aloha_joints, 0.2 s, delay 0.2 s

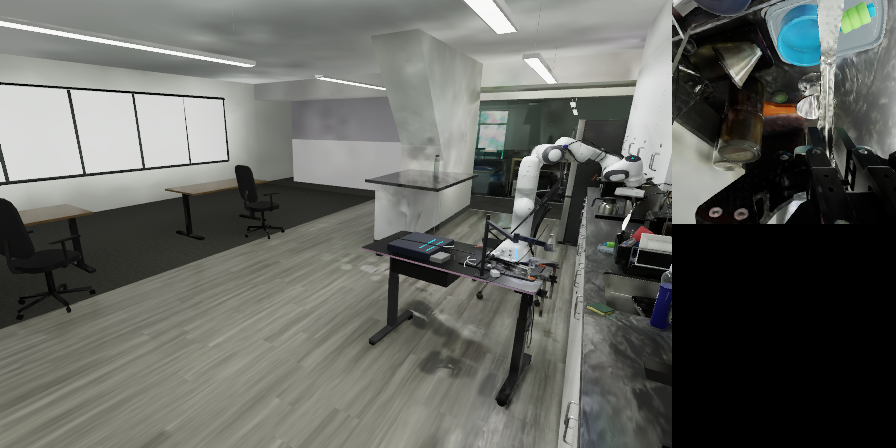R joints 15 1 20 -117 35 140 -64, 504 430 356, 15 56 -81, -97 26 0, 14. Camera 541 -2340 818, -64 72 -27, 75 66 0
[0.256, 0.009, 0.357, -2.035, 0.616, 2.440, -1.119, 0.16]

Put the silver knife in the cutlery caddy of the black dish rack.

[0.266, 0.033, 0.370, -2.017, 0.655, 2.474, -1.136, 0.00]
